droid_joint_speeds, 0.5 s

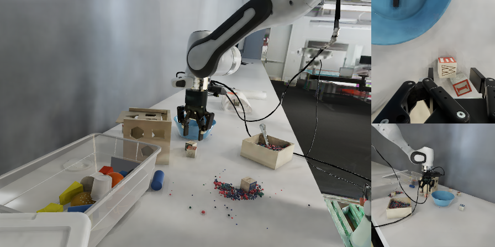R joints 2 16 -23 -119 9 133 -94, 543 -198 56, -1 1 -100, -93 36 2, 60. Camera 365 625 363, 23 -92 -30, -96 -27 9

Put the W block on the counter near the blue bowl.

[-0.01, 0.07, 0.02, -0.01, 0.03, 0.08, -0.02, 0.77]
